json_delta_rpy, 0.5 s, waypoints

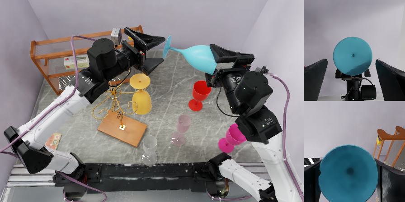R 260 -206 470, 100 9 0, 0 -1 -100, 81. L 292 -40 469, 66 -75 0, 0 0 100, 89. Camera -189 -3 949, 51 -2 -86, -1 -100 2

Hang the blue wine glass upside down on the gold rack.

{"right": {"position": {"x": -5.2, "y": 14.4, "z": -1.6}, "rotation": {"roll": -1.4, "pitch": -0.4, "yaw": 3.0}, "grip": 0.76}, "left": {"position": {"x": 1.0, "y": 1.0, "z": 1.0}, "grip": 1.00}}
